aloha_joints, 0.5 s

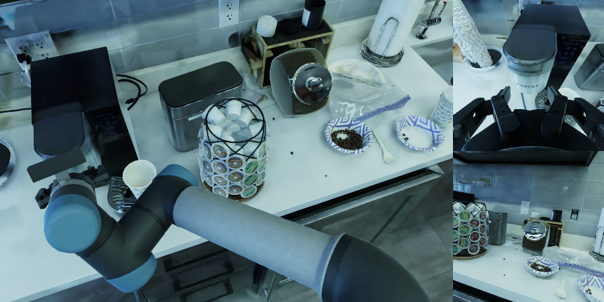R joints -126 -69 86 -154 -112 20, 411 643 309, 69 32 -64, 42 -91 -1, 64. Camera -23 344 982, 58 -4 -81, -6 -100 0
[-2.191, -1.197, 1.507, -2.685, -1.961, 0.354, 0.75]

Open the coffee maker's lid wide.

[-2.212, -1.157, 1.446, -2.663, -1.946, 0.337, 0.75]
